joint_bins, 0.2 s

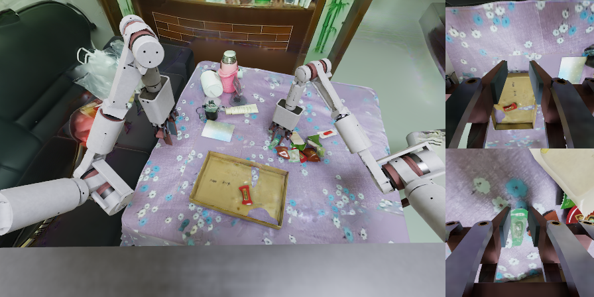R joints 149 -78 -126 -63 39 109 65, 612 -235 16, 0 0 -100, -62 -78 0, 23. L joints -125 -103 132 -109 -24 141 -134, 498 145 197, 1 -1 -100, 96 -30 1, 30. Torso joints 502. Base. Head 0 57. Camera 117 1 716, 54 -2 -84, -1 -100 1

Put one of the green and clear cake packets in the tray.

128 128 128 128 128 128 128 59 128 128 128 128 128 128 128 99 128 128 128 128 128 128
